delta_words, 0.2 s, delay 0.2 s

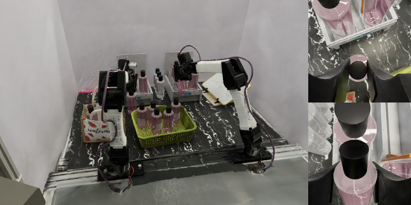R 169 617 1247, -12 52 85, 99 -1 15, 50. L -130 602 1080, 14 56 82, 99 0 -17, 27. Camera 776, 0 54 84, 100 0 0

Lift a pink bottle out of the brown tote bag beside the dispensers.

R right 1 up 2 away 1 tipaway 0 close 41 L right 1 down 20 away 4 tipaway 0 open 39
